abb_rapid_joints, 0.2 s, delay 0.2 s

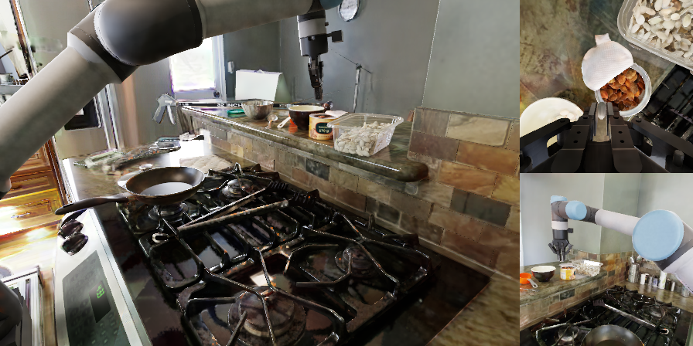R joints -179 -39 26 -83 -96 52, 837 117 290, 10 -11 -99, -79 -61 -1, 10. Camera 172 -536 392, 53 77 -35, 82 -57 -1
MoveAbsJ [-179.4,-38.7,25.9,-82.9,-96.1,52.5], vmax, fine, tool0;
g_MoveTo 10.0;

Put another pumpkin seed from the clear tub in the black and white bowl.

MoveAbsJ [-172.9,-32.9,19.7,-86.4,-99.0,40.8], vmax, fine, tool0;
g_MoveTo 0.2;
